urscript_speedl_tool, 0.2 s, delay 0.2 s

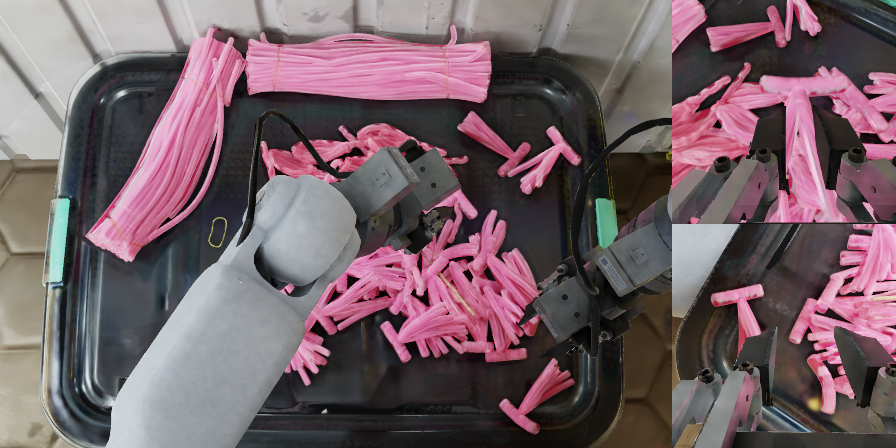R 218 1063 203, -40 89 -23, -50 0 86, 39. L 120 1058 354, 53 78 34, 54 0 -84, 19. Camera 1150, 0 95 30, 100 0 0

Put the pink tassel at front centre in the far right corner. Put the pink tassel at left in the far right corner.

speedl(in_tool([0.009, -0.030, 0.016, 0.08, 0.00, -0.15]), a=5) # right
rq_move(142) # right
speedl(in_tool([0.051, 0.028, 0.046, 0.01, -0.01, -0.02]), a=5) # left
rq_move(255) # left
